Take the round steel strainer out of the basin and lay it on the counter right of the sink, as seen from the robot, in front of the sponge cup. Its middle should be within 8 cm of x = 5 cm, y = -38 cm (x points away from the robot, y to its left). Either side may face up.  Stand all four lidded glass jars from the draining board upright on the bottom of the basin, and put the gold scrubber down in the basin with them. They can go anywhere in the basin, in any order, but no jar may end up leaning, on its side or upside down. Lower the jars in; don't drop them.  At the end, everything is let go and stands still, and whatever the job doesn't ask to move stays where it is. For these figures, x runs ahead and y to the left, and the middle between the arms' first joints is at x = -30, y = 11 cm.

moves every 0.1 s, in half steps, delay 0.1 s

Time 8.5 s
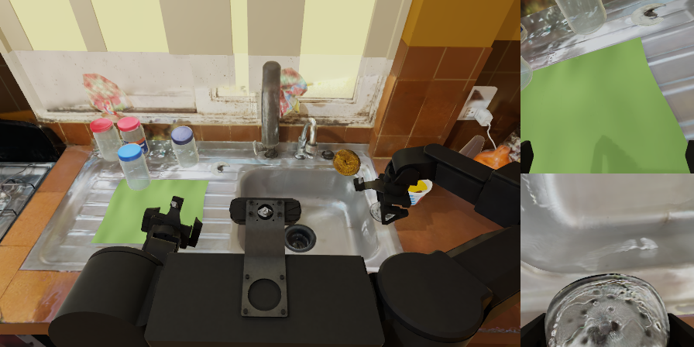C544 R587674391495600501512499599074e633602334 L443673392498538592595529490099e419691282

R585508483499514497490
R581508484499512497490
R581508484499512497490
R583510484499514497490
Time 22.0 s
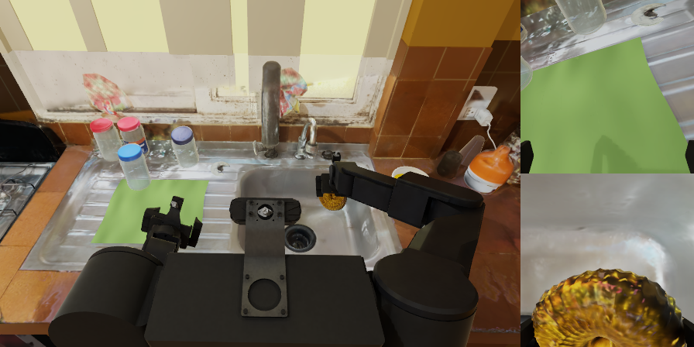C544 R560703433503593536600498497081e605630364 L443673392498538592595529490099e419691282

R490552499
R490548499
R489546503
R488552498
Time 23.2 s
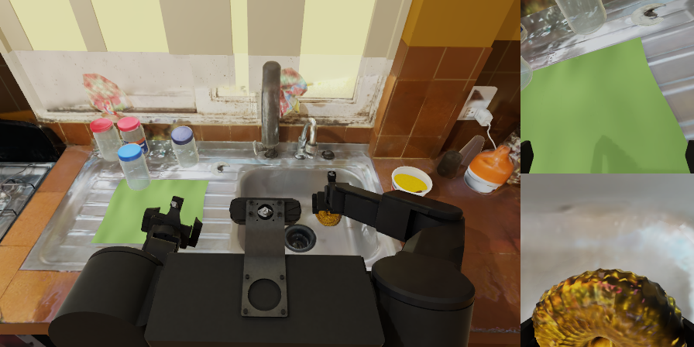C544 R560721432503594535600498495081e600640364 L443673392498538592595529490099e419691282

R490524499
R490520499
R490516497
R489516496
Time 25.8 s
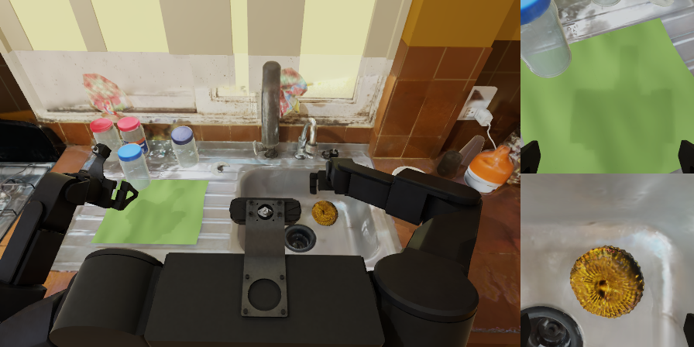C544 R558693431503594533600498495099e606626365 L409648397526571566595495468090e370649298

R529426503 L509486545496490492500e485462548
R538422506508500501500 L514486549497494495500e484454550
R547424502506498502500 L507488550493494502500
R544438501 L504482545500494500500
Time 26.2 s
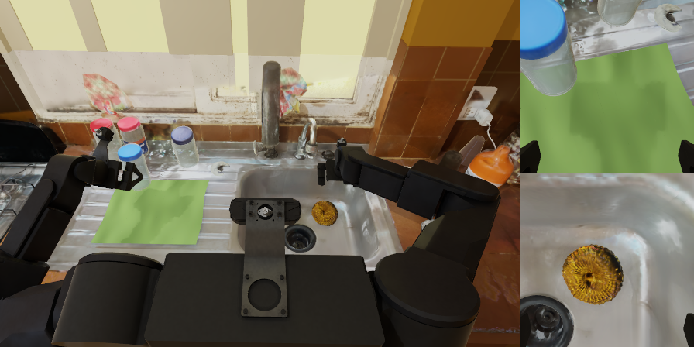C544 R564683431503594533600498497099e611619362 L412645406524572565596492474090e368643309

R549436503506502500500 L515492547e503480551
R545434497 L520504555494498500500e506476561
R535440501506500500500 L514496542
R548440501506502502500 L511488545501502504500
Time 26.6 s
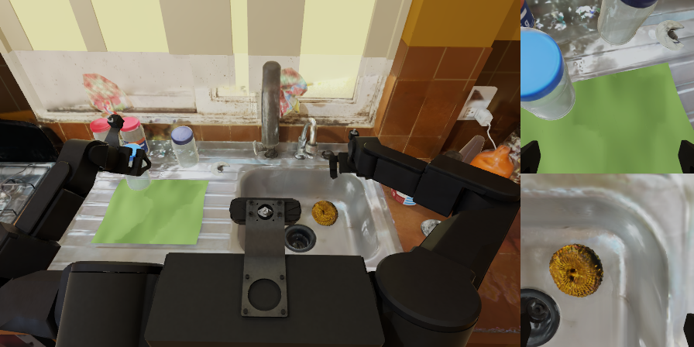C544 R573674431504594535600497495099e617614358 L415642415524572565596491474090e369640320

R545438496 L524506552496506505500
R542442501506502500500 L524502543e508480547
R550436501508504501500 L520500544497504501500e507472544
R545438496 L513506546494506513500
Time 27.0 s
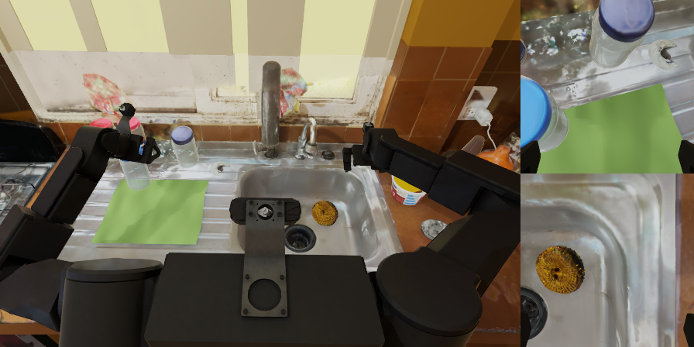C544 R579668430503594534600498496099e621609353 L420644422525574562595494470090e372639330

R538442499506500500500 L509498543498504506500
R551438499508504501500 L526504544499508504500
R547438496 L527514548495512509500e518476550
R542444499506502502500 L523504541496508505500e512470542
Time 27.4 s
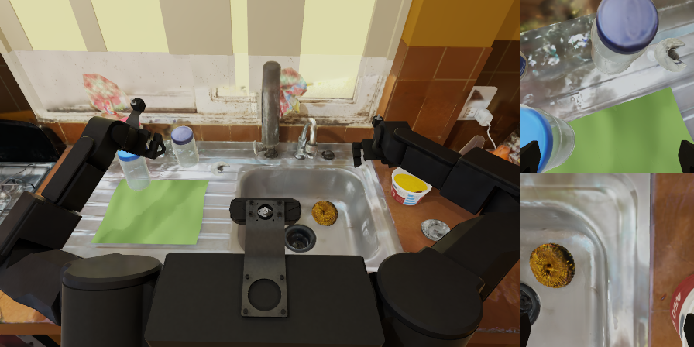C544 R585661429503594534600498498099e624606349 L424644431524576560593499464090e374636337

R546444500508504501500 L516500535498508508500
R540452498 L516510535498510508500
R547446498504504501500 L519512540498508508500
R542454501506506502500 L517504526499506504500e511480526
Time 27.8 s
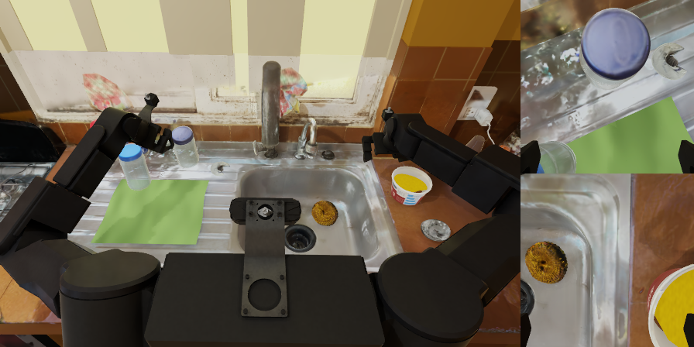C544 R591655428503594535600498499099e627603345 L428644437524578558590504457090e377632344

R535460503506504502500 L510504522497504503500e504474520
R528464498 L504504520498504506500
R532462500506506502500 L500504521498504506500
R532462500506506500500e510472480 L507506519499504504500
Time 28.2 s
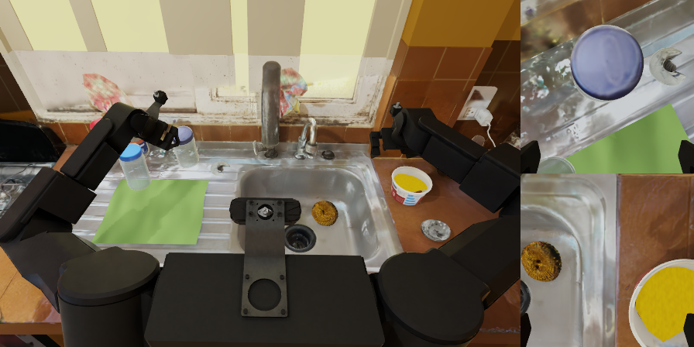C544 R594652428502594535600498498099e628601343 L430645440524579556588506453090e379629348

R527466500e507472483 L513504519499504502500
R530468499 L510504516499504504500e505480516
R528478496 L507502517e505476516
R529478495 L504500514499502504500
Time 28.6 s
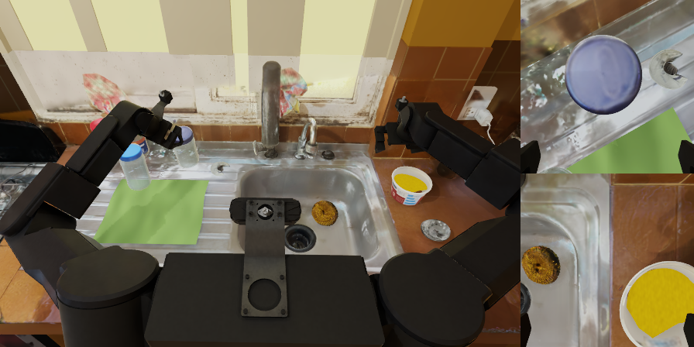C544 R596648429502593537600498498099e629599342 L433646443525580555586508450090e380627350

R524480497 L499502508
R518482497 L501504504
R516484497 L503502503
R516484497 L503502503
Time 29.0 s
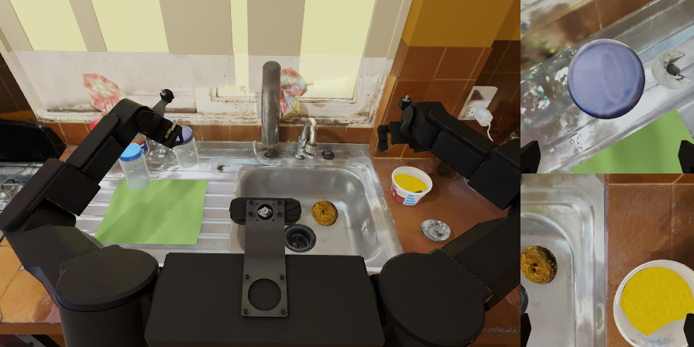C544 R597647428503593537600498497099e629598341 L432646444524580555586508450090e380626351

R513484498 L503502503
R513484498
R511490497
R507496498
hold
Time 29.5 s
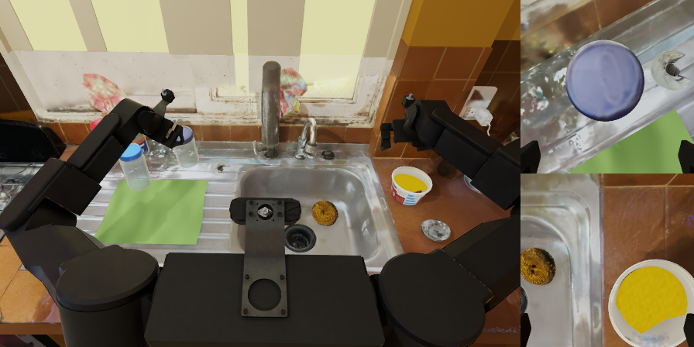C544 R599646428503593538600498496099e629598340 L433646444524580555586508450090e381626352

hold
hold
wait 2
L501522509496494501500
L501544515494486500500
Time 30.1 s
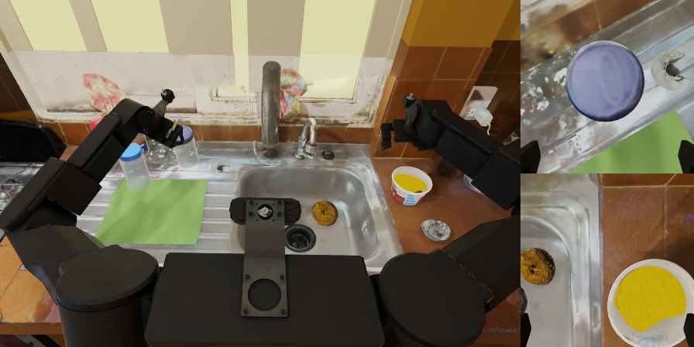C544 R599645428503593538600498496099e630598340 L432647444523580555587508451090e382627353

L507564519494486500500
L510574516494488500500
L511574525491488501500
L518564535492492499500
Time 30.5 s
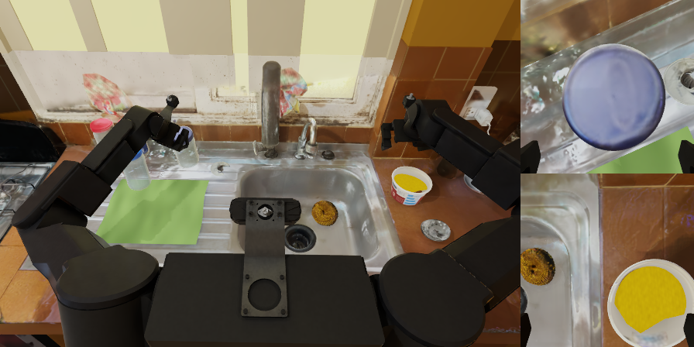C544 R599645428503593538600498496099e630598340 L434657449518582555591507459090e386630356

L520540542496496499500
L512526542
L502508532
L498500520
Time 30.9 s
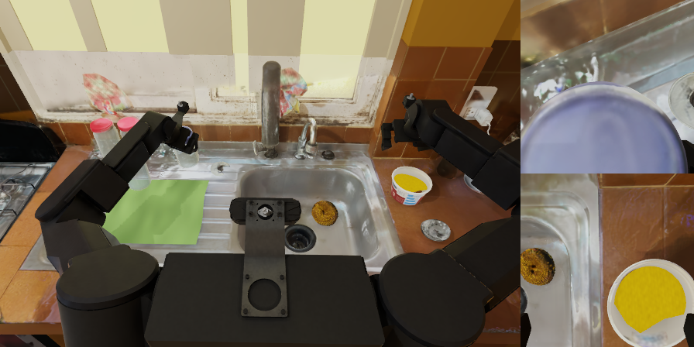C544 R599645428503593538600498496099e630598340 L439663457518583554592506461090e392632362

L495502509
L496504505
L501502504
hold
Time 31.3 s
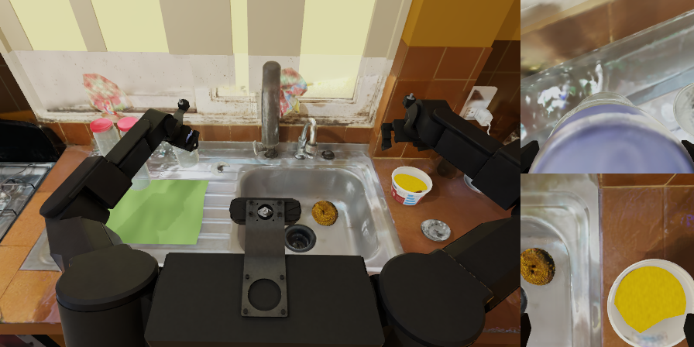C544 R599645428503593538600498496099e630598340 L438663458517583553592506461090e393631363

L499500502500498500468
L497500501500498500468
L498500499499500502481
L500500500500500500489
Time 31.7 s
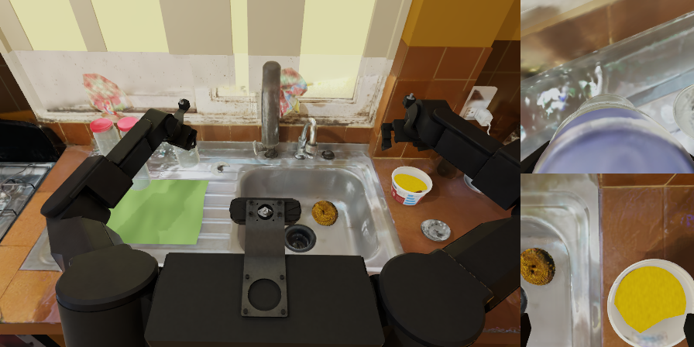C544 R599645428503593538600498496099e630598340 L438663459517583553592506461070e394631363

L499498502500500500489
L498500499500500500489
L500498500
L500496500
L500482500
L501470498
L503446497
L506428494
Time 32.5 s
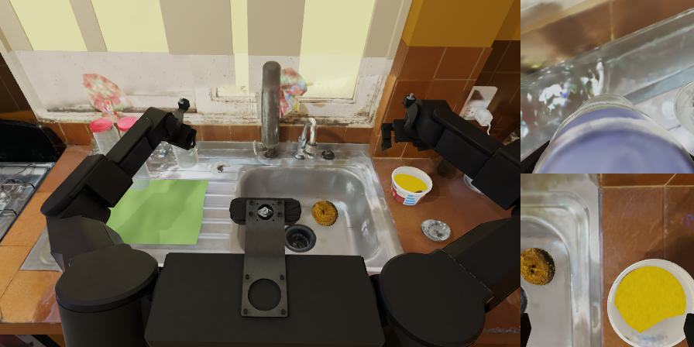C544 R599645428503593538600498496099e630598340 L438662458515585551592506462070e394630364

L511436497507502498490
L506458500507502498490
L499482497
L497488497
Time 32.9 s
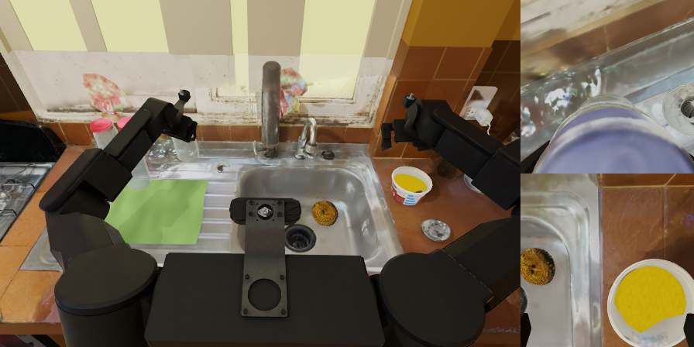C544 R599645428503593538600498496099e630598340 L439655458516584552592506462070e393628364

L499488497
L499488497
L499488497
L496492499
L498496499
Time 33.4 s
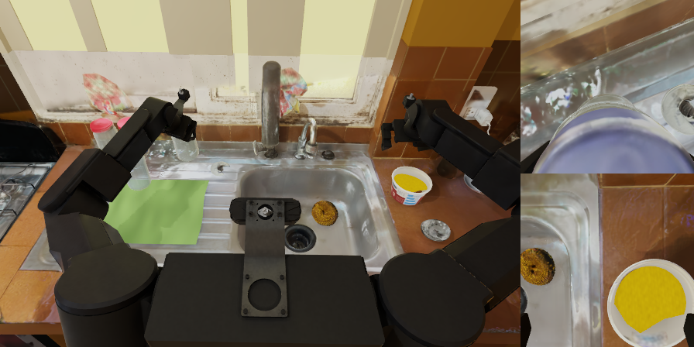C544 R599645428503593538600498496099e630598340 L439654457516583553592506461070e393628364

hold
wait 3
L524498491500502500490
L546498481498506499490
L570500472497510501490
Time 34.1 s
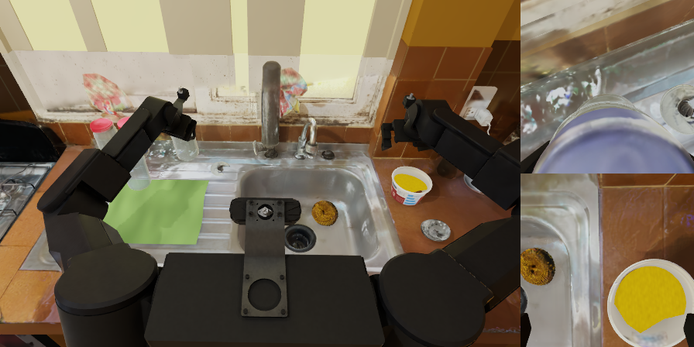C544 R599645428503593538600498496099e630598340 L441653456516583553592506461070e394628364

L581506471496510501490
L591510470496514501490
L589512472495512503490e526496523
L582514472495510503490e526490523
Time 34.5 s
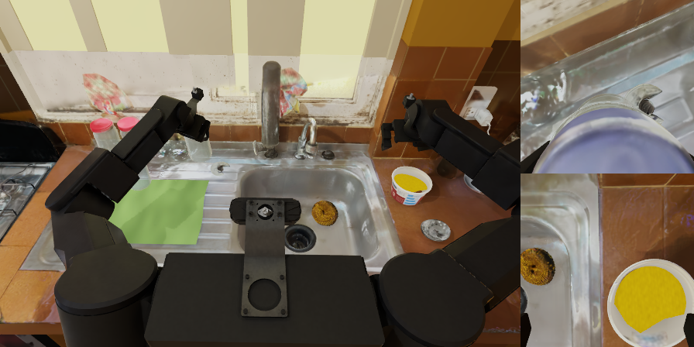C544 R599645428503593538600498496099e630598340 L454652451520584550591504458070e397628367

L582510474496512505490
L584496479499512502490
L587496477497512501490
L583502478497512503490
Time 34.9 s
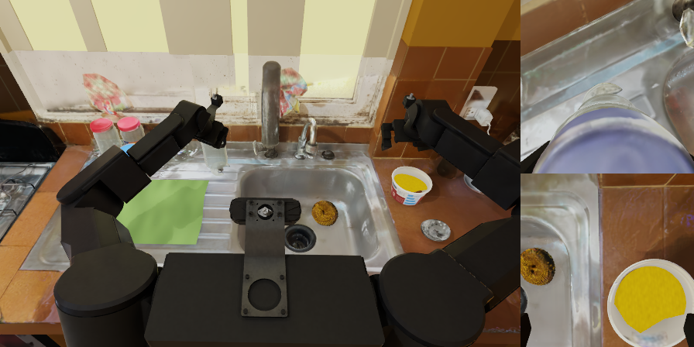C544 R599645428503593538600498496099e630598340 L468653446521586546588503453070e402627371

L582504480497512503490e539478529
L582504480497510501490e541474530
L579500481499512504490
L583504482499512504490
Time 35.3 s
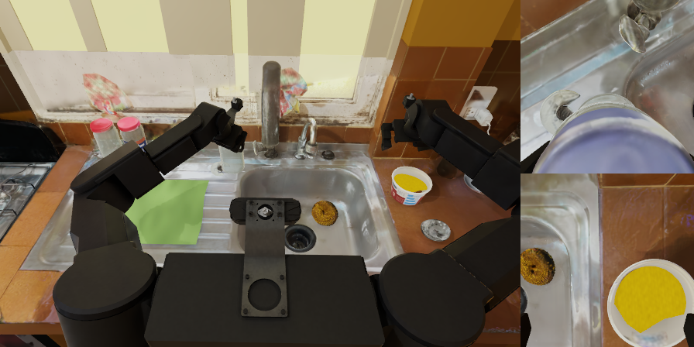C544 R599645428503593538600498496099e630598340 L482654442524587542585502448070e409625375

L584510480497510503490
L581516482497510503490e552482527
L574520486497510503490e549478524
L564528489496508505490
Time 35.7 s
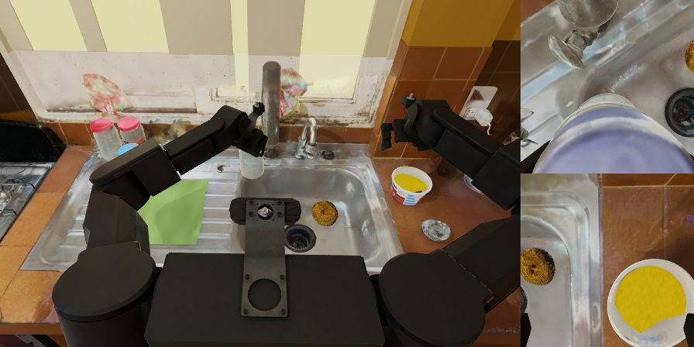C544 R599645428503593538600498496099e630598340 L497656438526588539581502441070e418625380

L564536491495506503490
L558554489495506503490
L552568489494506505490
L541582490492504504490e540520506
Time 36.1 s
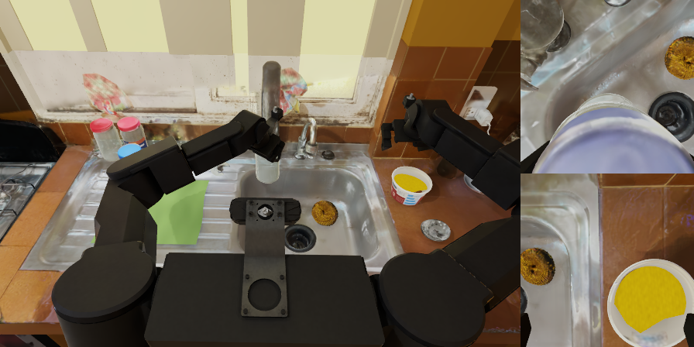C544 R599645428503593538600498496099e630598340 L508661436528589537578501437070e426625382

L536584493494502505490e536522505
L523586493496502507490
L522582497495502503490
L516592495494502505490
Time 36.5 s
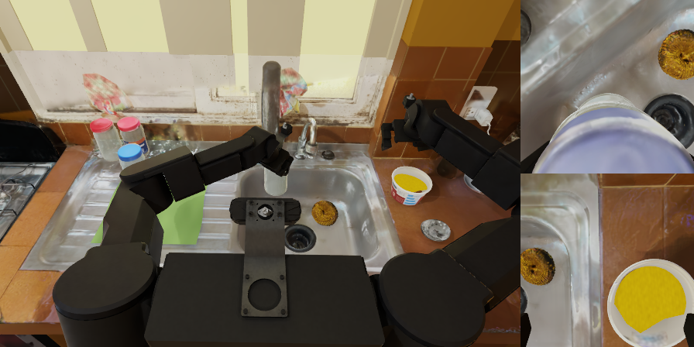C544 R599645428503593538600498496099e630598340 L514674435529589535576500435070e431630382

L514594496494500505490
L512590495496500505490
L512582495
L510572495496502505490
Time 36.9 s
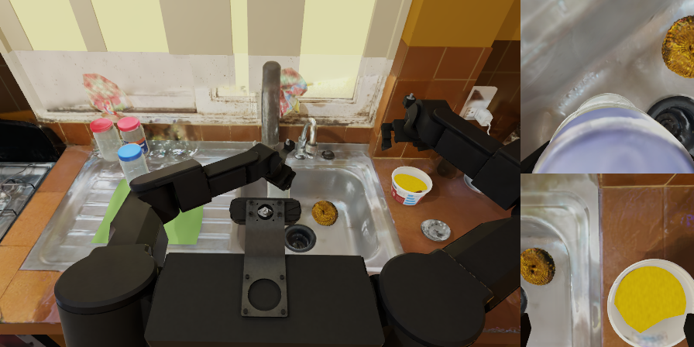C544 R599645428503593538600498496099e630598340 L517689435529590533576500435070e435636381

L508560494
L505540497e515526492
L503534497e513524492
L507532498
